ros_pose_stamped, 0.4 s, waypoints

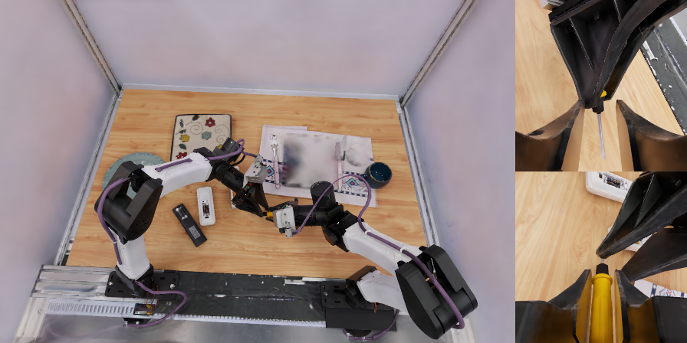R 200 -49 100, 5 93 -35, 86 14 50, 17. L 213 -30 112, -45 -84 -29, -88 37 28, 30. Camera -106 -17 937, 47 1 -88, 4 -100 1
right_pose: {position: {x: 0.2003, y: -0.0493, z: 0.0997}, orientation: {x: -0.416, y: -0.709, z: -0.505, w: 0.263}}
right_gripper: {position: 0.0174}
left_pose: {position: {x: 0.2133, y: -0.0298, z: 0.1117}, orientation: {x: 0.511, y: -0.621, z: 0.227, w: 0.549}}
left_gripper: {position: 0.0300}

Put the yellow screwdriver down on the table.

right_pose: {position: {x: 0.2038, y: -0.0517, z: 0.1035}, orientation: {x: -0.413, y: -0.708, z: -0.511, w: 0.259}}
right_gripper: {position: 0.0000}
left_pose: {position: {x: 0.2189, y: -0.0202, z: 0.0950}, orientation: {x: 0.547, y: -0.627, z: 0.202, w: 0.516}}
left_gripper: {position: 0.0299}
